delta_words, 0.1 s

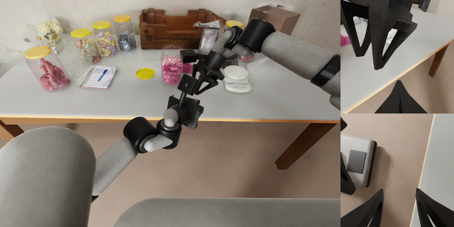R 88 355 463, -44 89 -10, -20 1 98, 41. L 87 364 395, 62 26 74, 77 -1 -64, 0. Base. Camera 586, 0 72 69, 100 0 0

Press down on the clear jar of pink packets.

R right 0 open 1 L right 0 tipaway 0 B510502500
